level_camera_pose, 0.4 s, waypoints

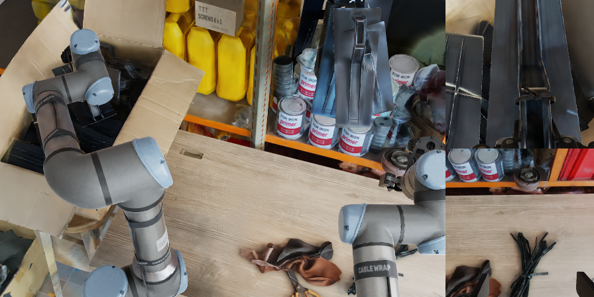R 447 1088 776, 15 88 46, 95 0 -31, 87. L -415 1223 1226, -17 95 26, 85 1 53, 28. Camera 1513, 0 77 64, 100 0 0
R612772444515588546595500469087 L396806556483595526585501553028

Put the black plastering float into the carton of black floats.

L397825556476594525585508553000
